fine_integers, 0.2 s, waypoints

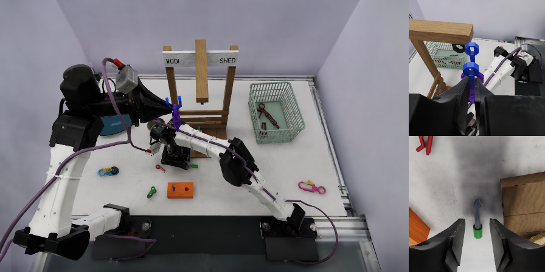R 254 83 24, -1 1 -100, 99 -17 -1, 32. L 213 103 461, 18 -98 -4, -98 -18 0, 6. Camera -165 14 956, 51 -1 -86, 0 -100 1
25401,8347,2441,-23928,-20135,24,3227,21270,10316,46116,13725,-11419,13239,592

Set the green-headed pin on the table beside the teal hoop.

25401,8347,2441,-23928,-20135,24,3500,21270,10316,46116,13721,-11422,13241,0
